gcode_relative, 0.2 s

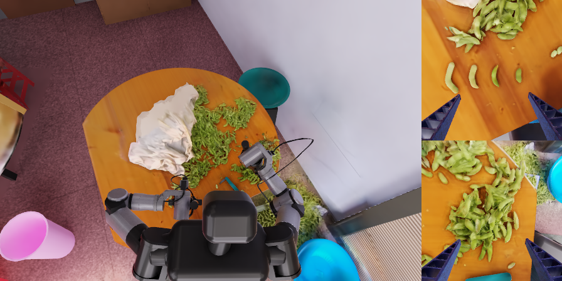R 443 -246 107, 16 -29 -94, -87 -49 0, 95. L 274 141 83, 34 0 -94, 0 -100 -1, 103. Camera -81 44 1408, 48 -3 -88, -1 -100 2

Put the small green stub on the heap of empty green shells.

T1 G91 G1 X0.5 Y-0.4 Z-0.2 A-0.4 B0.0 C0.3 S103.0
T2 G91 G1 X0.0 Y0.0 Z0.0 A0.0 B0.0 C0.0 S103.4
